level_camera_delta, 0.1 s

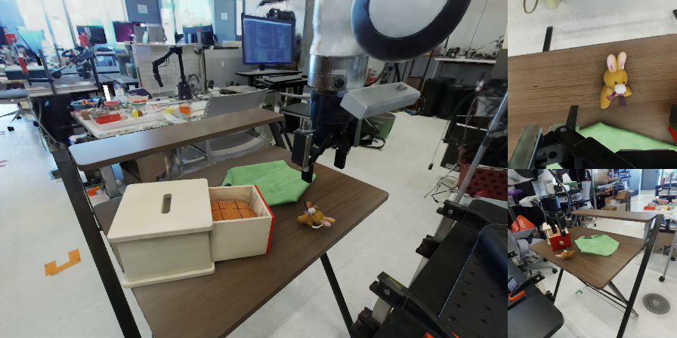R 142 234 426, 5 100 2, -83 5 -56, 89. Camera 366, 1 47 88, 100 -2 0

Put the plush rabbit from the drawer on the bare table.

R499498500501500500500
